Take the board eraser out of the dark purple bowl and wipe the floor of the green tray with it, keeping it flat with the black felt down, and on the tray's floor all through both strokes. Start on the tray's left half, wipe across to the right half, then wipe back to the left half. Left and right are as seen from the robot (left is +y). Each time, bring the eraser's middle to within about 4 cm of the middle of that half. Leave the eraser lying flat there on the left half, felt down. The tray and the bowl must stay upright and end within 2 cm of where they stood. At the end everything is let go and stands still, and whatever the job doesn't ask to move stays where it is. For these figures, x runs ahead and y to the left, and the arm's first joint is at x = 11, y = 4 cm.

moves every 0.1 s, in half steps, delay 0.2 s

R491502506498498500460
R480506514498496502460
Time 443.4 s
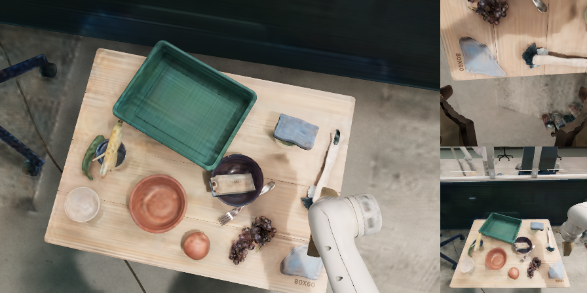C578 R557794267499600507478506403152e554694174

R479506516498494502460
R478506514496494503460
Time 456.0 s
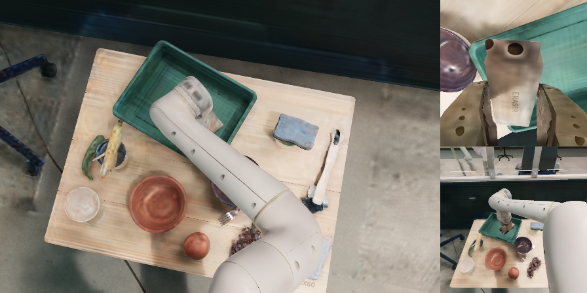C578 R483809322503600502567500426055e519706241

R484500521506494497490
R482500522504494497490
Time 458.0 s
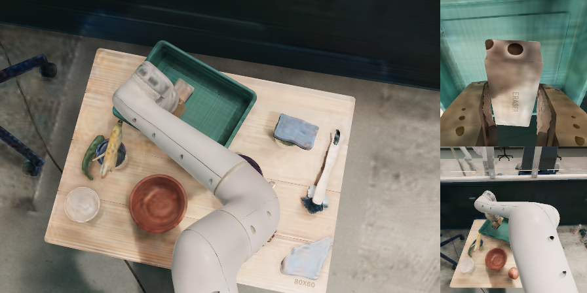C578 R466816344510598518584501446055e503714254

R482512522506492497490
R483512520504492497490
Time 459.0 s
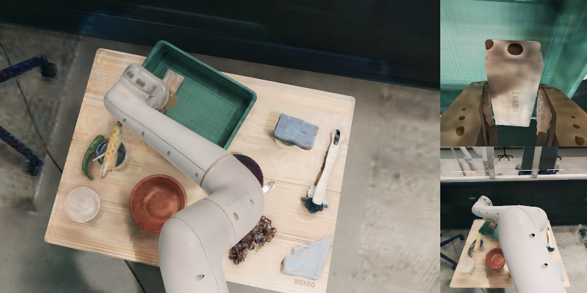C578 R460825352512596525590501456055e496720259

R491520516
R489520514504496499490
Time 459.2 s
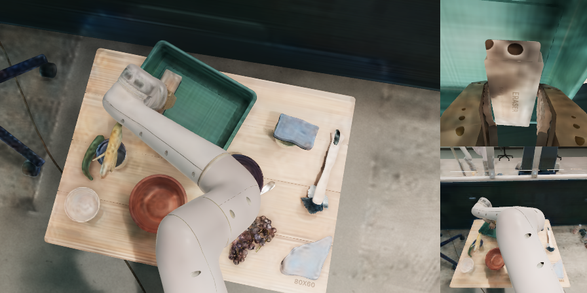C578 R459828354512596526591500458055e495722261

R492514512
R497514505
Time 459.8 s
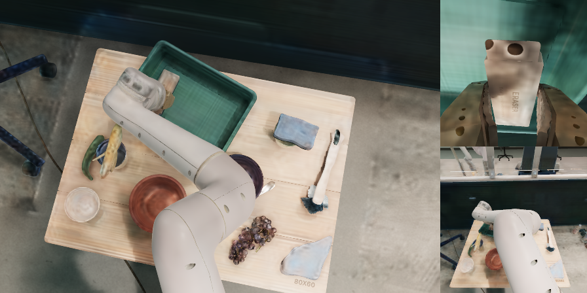C578 R457834356512595528592500460055e492726263

R497510507
R497508507
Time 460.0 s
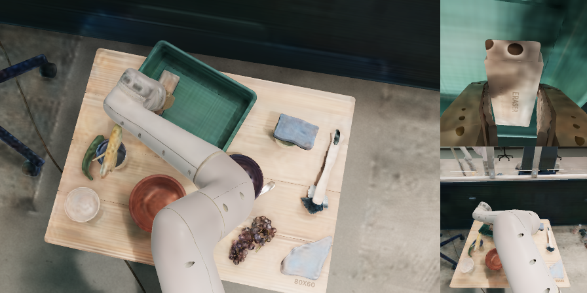C578 R457836356512595528592500460055e492728263

R497506505
R497504505
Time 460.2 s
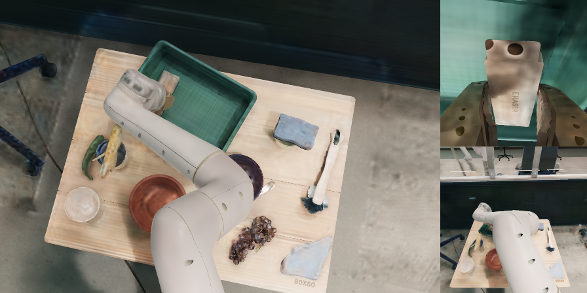C578 R457838356512595528592500460055e492729264

R499504504
R499500506
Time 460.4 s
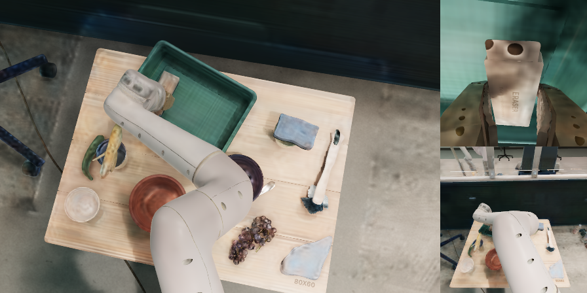C578 R457839356512595528592500460055e491729264

R499500506
R499502504
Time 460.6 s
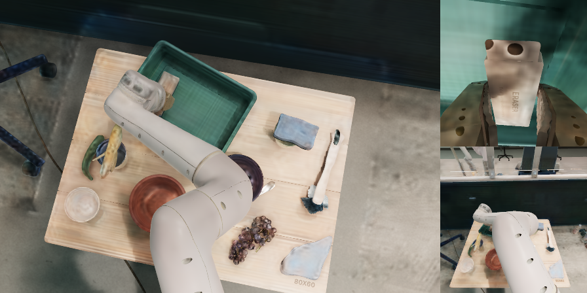C578 R457840356512595528592500460055e491730264

R499504504
R499504504
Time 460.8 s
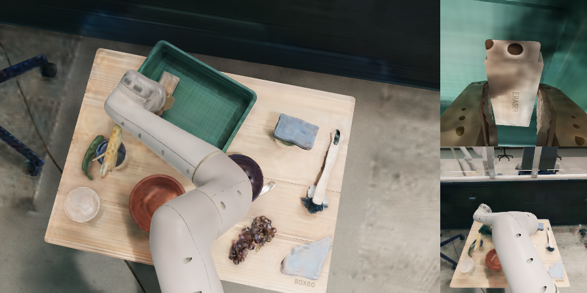C578 R457840357512595528592500460055e491730264

R499504504
R499504504
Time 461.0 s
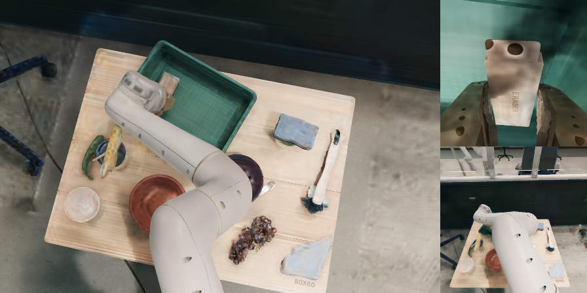C578 R457841356512595528592500460055e491731264

R499504504
R499504504
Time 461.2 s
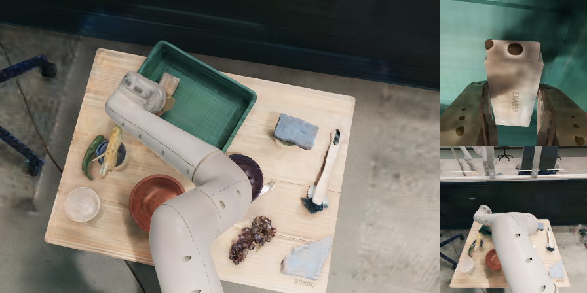C578 R457842356512595528592500460055e491731265

R499502504
R499498504
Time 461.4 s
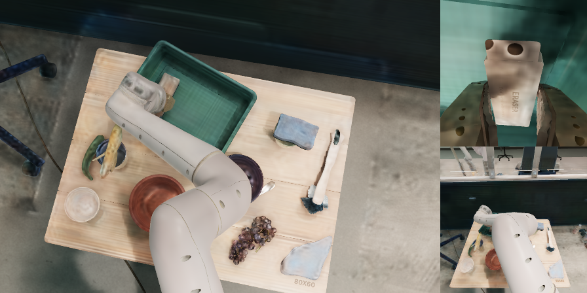C578 R457843356512595528592500460055e491732265

R499494504
R499494504
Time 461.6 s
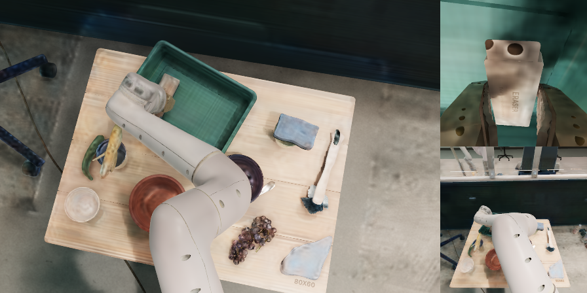C578 R457844356512595528592500460055e491732265

R499494504
R499494504
R499494504
R500496502
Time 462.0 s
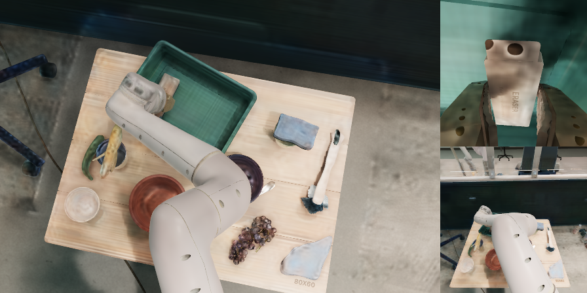C578 R457844357512595528592500460055e490732265

hold
hold
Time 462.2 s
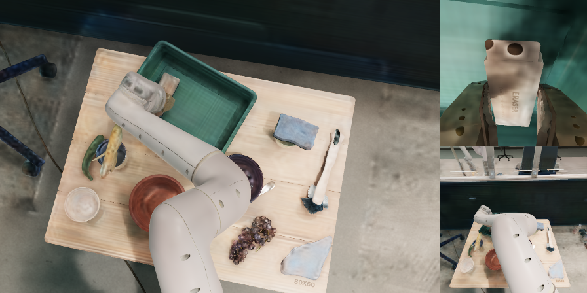C578 R456844357512595528592500460055e490732265

hold
hold
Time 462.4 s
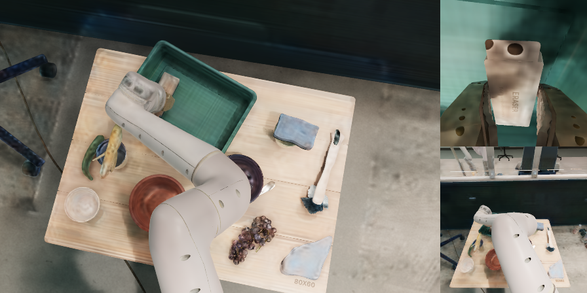C578 R456843357512595529592500460055e490732265

R500504500
R500508500
R500510500
R500510500
R500510500
R500510500
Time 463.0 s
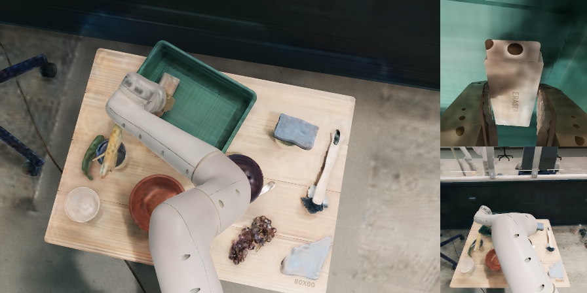C578 R457844357512595528592500460055e490733265

R500512500
R500500500
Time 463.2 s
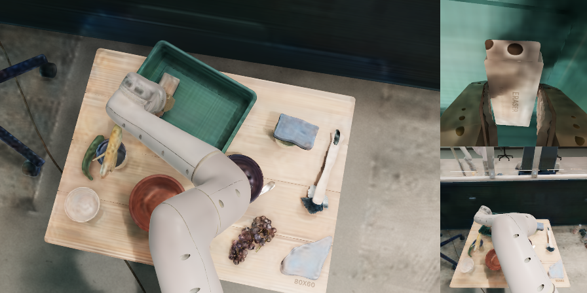C578 R457844357512595529592500460055e490733265

R500500500
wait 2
R505502495500500500509
R512504489
R521504484
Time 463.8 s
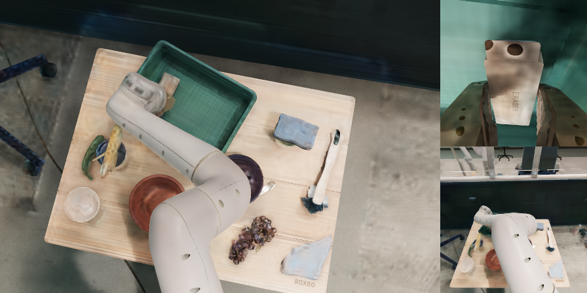C578 R457844357512595529592500460055e491733265

R527504482500500500509
R529504482
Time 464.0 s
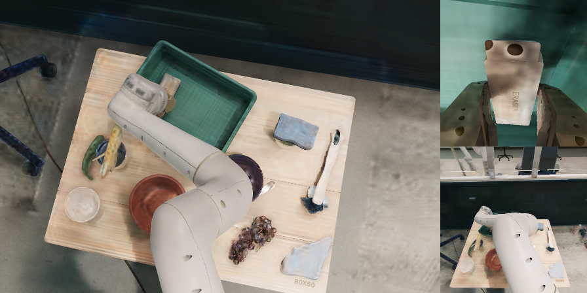C578 R458844356512595529592501460056e492732265

R526504485
R525504483
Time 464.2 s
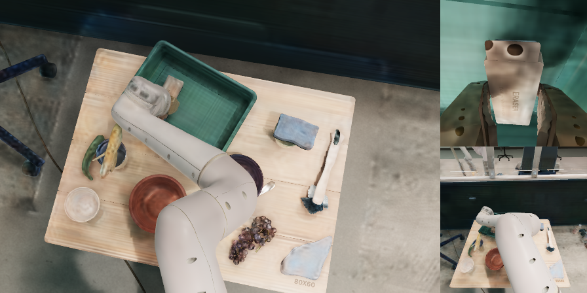C578 R460844355512595529592501460056e494731264

R527504482
R529504482
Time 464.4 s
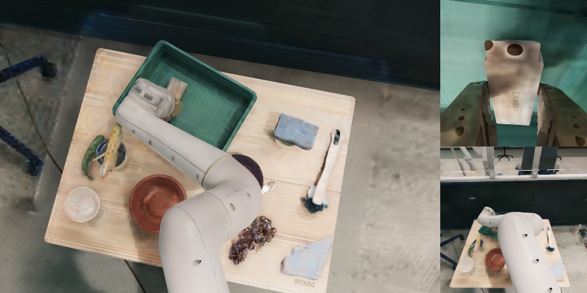C578 R463844354512595529592501460057e496730263

R529504482
R529504482
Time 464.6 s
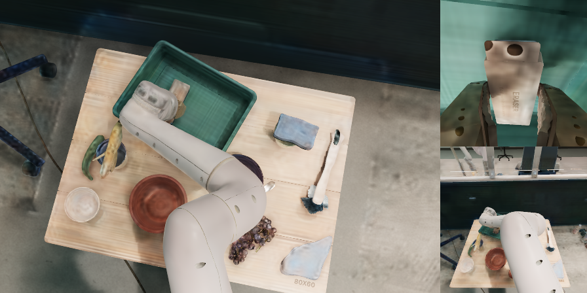C578 R465844352512595529592501460057e498729262

R522504486
R522504486498500498509
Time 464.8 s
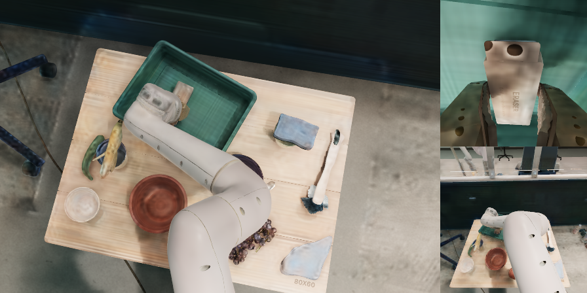C578 R468845351512595529592501460057e500728261

R523504483
R527504482
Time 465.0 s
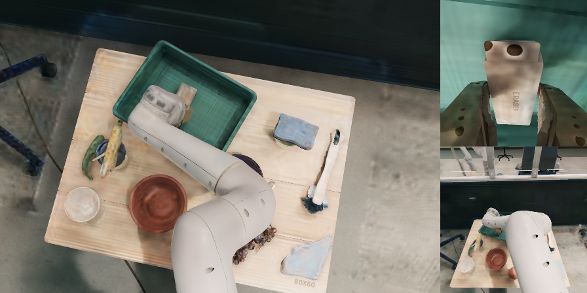C578 R470845349512595529592500460057e502727260

R527502482
R527502482
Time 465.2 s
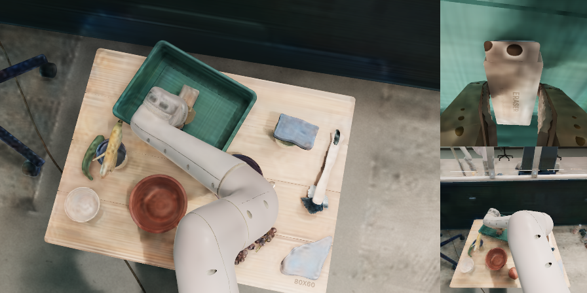C578 R472845348513595529592500460058e504727259

R527502482
R527502482
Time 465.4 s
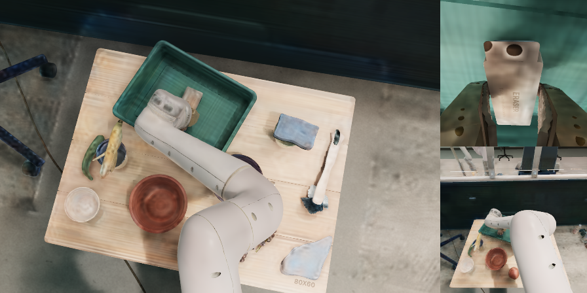C578 R475845346513595528592500460058e506726258

R528502484
R528502484
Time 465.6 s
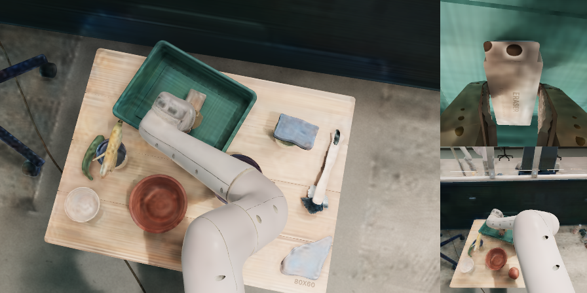C578 R477845345513595528592500460058e508725257

R527502482
R527502482
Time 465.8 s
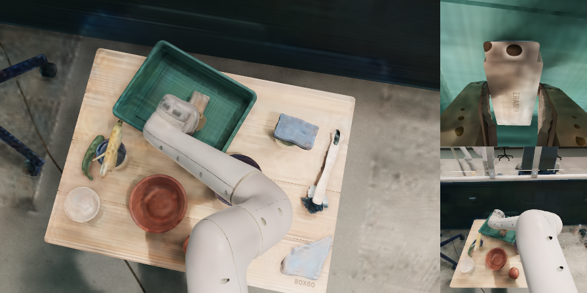C578 R480845343513595528592500460058e510724256

R520502488
R520502488
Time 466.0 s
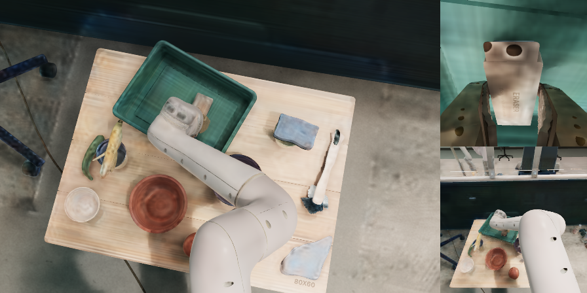C578 R482845342513595528592500460058e512724255

R522502486
R527502482
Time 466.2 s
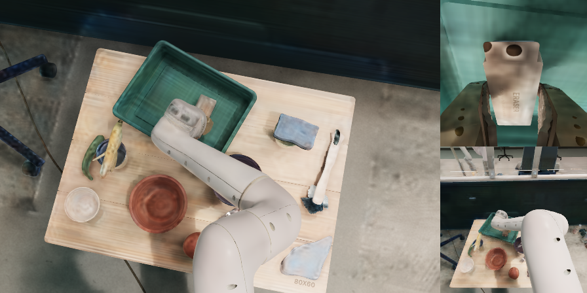C578 R484845341513595528592500460058e513723254

R526502485
R522502486
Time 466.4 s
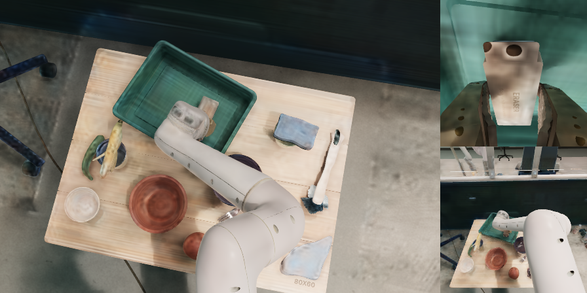C578 R486845339513595528592500460058e515722253

R518502488
R503502495
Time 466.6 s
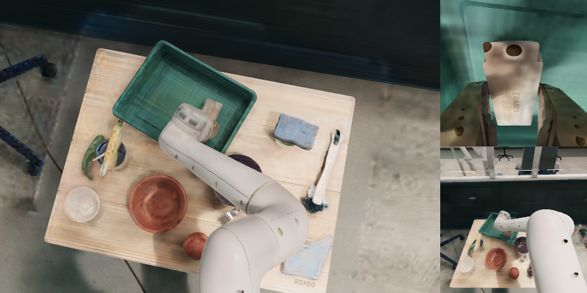C578 R489845338513595528592500460058e516722251

R491502504
R478504510
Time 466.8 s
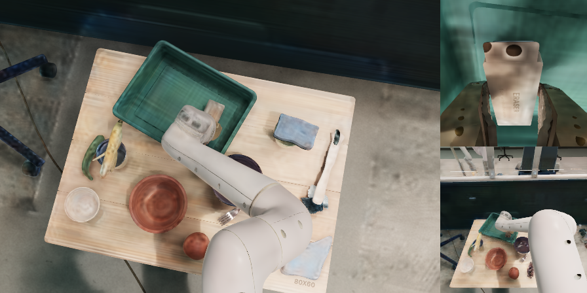C578 R490845337513595528592500460058e517721251

R474504515
R472504514
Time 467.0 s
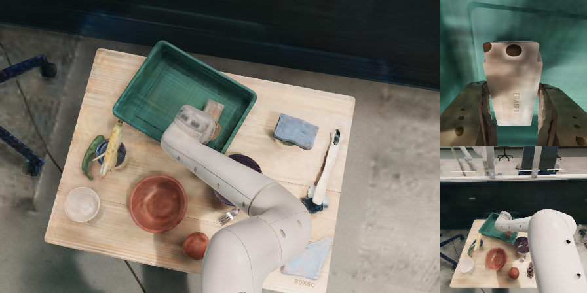C578 R489845338513595528592500460058e517722251

R476504513
R476504513
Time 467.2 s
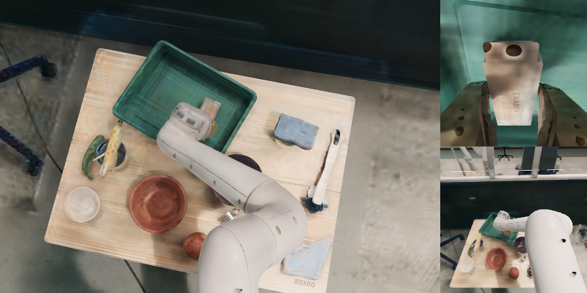C578 R487845339513595528592500460058e515722253

R476504513
R472504514
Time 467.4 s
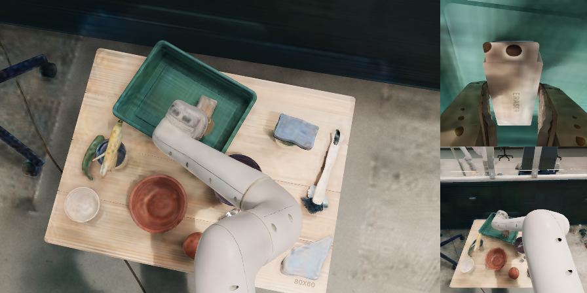C578 R484845341513595529592500460058e513723254

R472504514
R472504514
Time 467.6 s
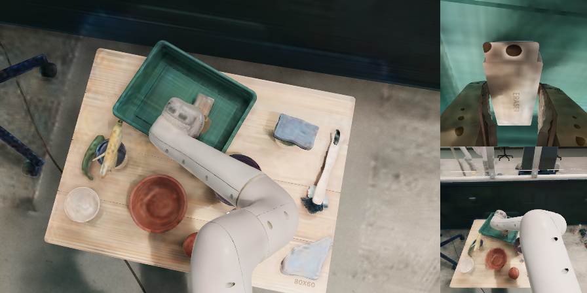C578 R482845342513595529592500460058e511724255

R480504510
R480504510
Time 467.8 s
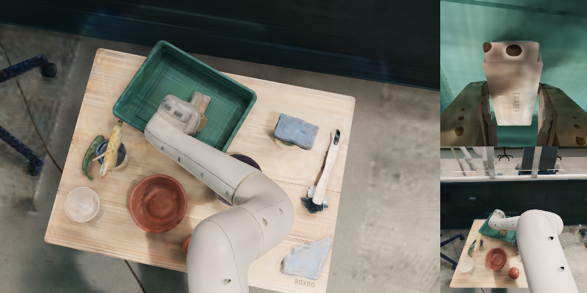C578 R479845344513595529592500460058e509725256

R478504510
R472504514
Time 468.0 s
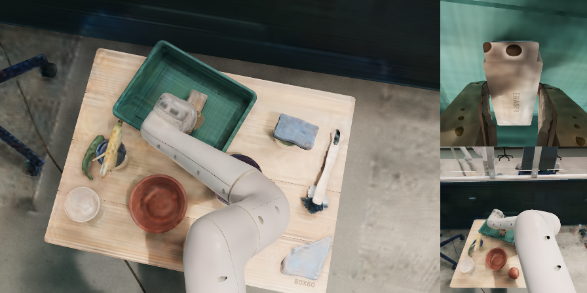C578 R477845345513595529592500460058e508725257

R472506514
R472506514
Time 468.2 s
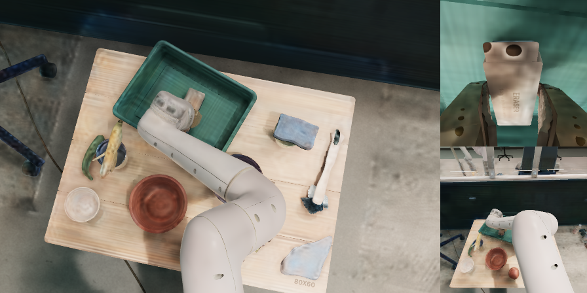C578 R475845346513595529592500460058e506726258

R474506511
R472506512
